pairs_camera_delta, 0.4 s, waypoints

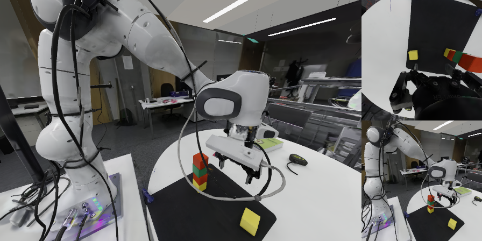R 190 196 412, 4 93 38, -68 -25 69, 87. Camera 540, -3 -93 -37

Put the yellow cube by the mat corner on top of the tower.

position x=+65 y=+122 z=-5 rotation rx=-0.4 ry=-5.2 rz=-1.6 grip=-1
